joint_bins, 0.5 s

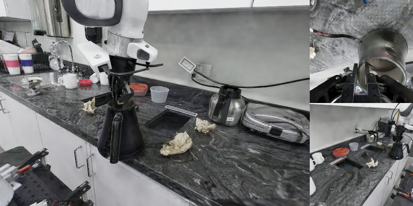R joints -14 -26 -14 -157 11 129 -15, 338 -124 143, 7 24 -97, -34 -90 -25, 17. Camera 10 -465 335, 80 48 -36, 54 -84 7

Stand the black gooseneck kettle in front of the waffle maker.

128 127 127 127 128 129 127 0
